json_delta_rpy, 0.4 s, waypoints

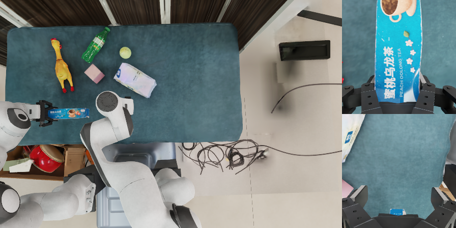R 393 -30 265, 1 18 -98, -100 4 0, 85. L 411 320 122, 0 -35 -94, -100 3 -2, 47. Camera 279 -285 1315, 8 -1 -100, -7 -100 1

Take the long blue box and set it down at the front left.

{"right": {"position": {"x": 0.1, "y": 3.1, "z": -2.1}, "rotation": {"roll": 0.0, "pitch": 0.3, "yaw": 0.3}}, "left": {"position": {"x": 9.7, "y": 26.2, "z": -68.3}, "rotation": {"roll": 0.4, "pitch": 1.1, "yaw": 0.3}, "grip": 0.54}}
